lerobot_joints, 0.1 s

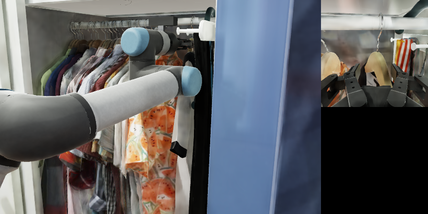R joints -195 -59 52 -171 -85 0, 867 -66 838, 98 -17 -4, -17 -99 0, 57. Camera -130 -414 838, 89 40 -21, 40 -91 0
{"j1.pos": -194.8, "j2.pos": -59.3, "j3.pos": 52.0, "j4.pos": -170.8, "j5.pos": -84.9, "j6.pos": -0.1, "grip.pos": 67}

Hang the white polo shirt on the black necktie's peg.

{"j1.pos": -194.6, "j2.pos": -57.5, "j3.pos": 49.4, "j4.pos": -169.9, "j5.pos": -85.6, "j6.pos": 0.0, "grip.pos": 60}
